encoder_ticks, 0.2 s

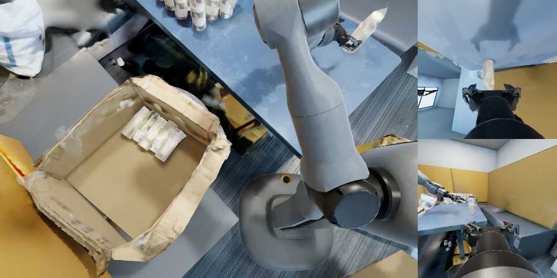R joints -93 70 101 118 29 -29 -75, 305 -441 444, 89 39 -25, 41 -91 2, 103. L joints 114 68 -53 -99 61 26 -18, 573 -51 423, 41 -82 -40, 90 44 0, 102. Camera -23 470 1091, 28 0 -96, -1 -100 0
993,2848,3192,3388,2373,1724,1198,103,3346,2819,1446,922,2747,2345,1841,102

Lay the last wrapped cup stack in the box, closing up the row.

993,2848,3192,3388,2373,1724,1198,103,3376,2842,1433,944,2743,2350,1853,103
